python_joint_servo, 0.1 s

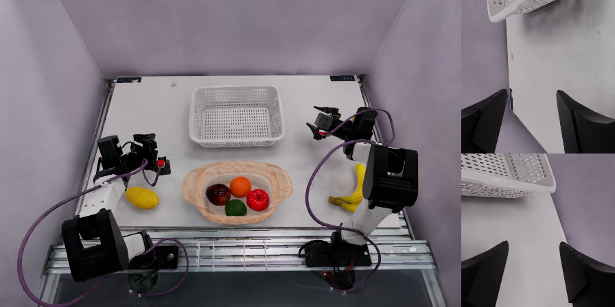R joints -13 101 48 34 -62 -64, 451 -264 140, 61 77 -16, 61 -33 72, 60. L joints 15 70 34 -4 47 102, 348 290 134, 68 -58 -44, -54 0 -84, 61. Camera -172 19 959, 50 1 -86, -1 -100 -2
right.servo_j([-0.221, 1.766, 0.834, 0.600, -1.087, -1.112])
right.gripper.move(0.060)
left.servo_j([0.256, 1.227, 0.592, -0.064, 0.826, 1.773])
left.gripper.move(0.061)

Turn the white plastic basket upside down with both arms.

right.servo_j([-0.197, 1.890, 0.860, 0.796, -1.196, -1.216])
right.gripper.move(0.057)
left.servo_j([0.235, 1.446, 0.597, 0.408, 1.029, 1.708])
left.gripper.move(0.058)
